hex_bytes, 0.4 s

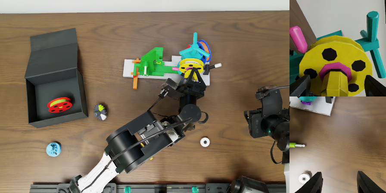R 310 704 192, -12 82 56, 98 1 19, 38. L 147 777 354, 13 0 99, 34 -94 -5, 58. Camera 915, -2 94 33, 100 2 0

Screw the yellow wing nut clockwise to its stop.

80080080080080080094D7D87FA8077E98087FC5D0
